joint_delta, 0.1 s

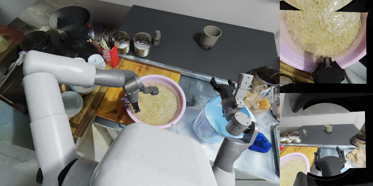R joints 11 9 3 -115 9 52 9, 575 -219 256, 95 16 -26, 17 -99 -1, 72. L joints -112 37 132 -105 -126 54 18, 365 152 76, 0 -7 -100, -71 -70 5, 14. Camera 47 30 861, 47 15 -87, 32 -95 1

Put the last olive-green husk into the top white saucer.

R500500500500500500500501 L510496500506505495501501
